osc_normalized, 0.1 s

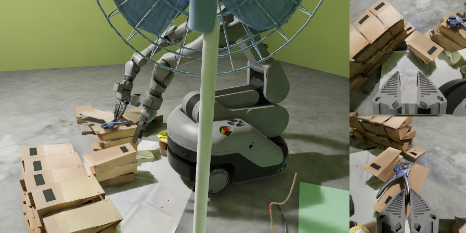R 558 -402 273, 41 30 -86, 58 -81 -1, 14. L 550 92 335, 33 -18 -93, -61 -79 -7, 61. Camera 862 1410 936, -33 -88 -34, -93 36 0

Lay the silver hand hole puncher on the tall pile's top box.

[-0.016, -0.042, 0.004, -0.007, -0.001, -0.021, 1.00, 0.000, 0.000, 0.000, 0.000, 0.000, 0.000, -0.04]
